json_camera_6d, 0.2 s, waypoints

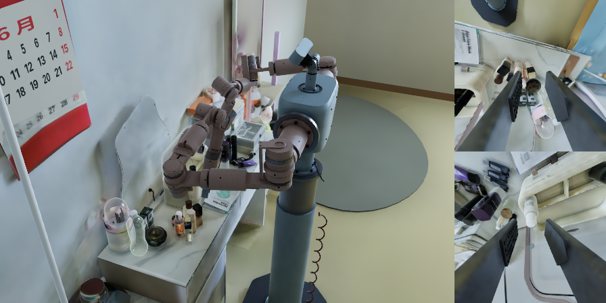R -76 -46 1972, -31 57 76, -70 40 -58, 37. L -85 161 1678, -19 88 43, -14 41 -90, 31. Camera 1335, 0 -83 -56
{"right": {"position": [-0.076, -0.046, 1.972], "rotation": [0.640, 0.717, -0.276, -0.704, 0.404, -0.584], "gripper": 0.037}, "left": {"position": [-0.085, 0.161, 1.678], "rotation": [0.972, 0.233, -0.042, -0.138, 0.413, -0.900], "gripper": 0.031}}

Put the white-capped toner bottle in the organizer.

{"right": {"position": [-0.070, -0.059, 1.953], "rotation": [0.639, 0.719, -0.273, -0.702, 0.400, -0.590], "gripper": 0.042}, "left": {"position": [-0.085, 0.161, 1.678], "rotation": [0.973, 0.229, -0.039, -0.133, 0.412, -0.901], "gripper": 0.029}}
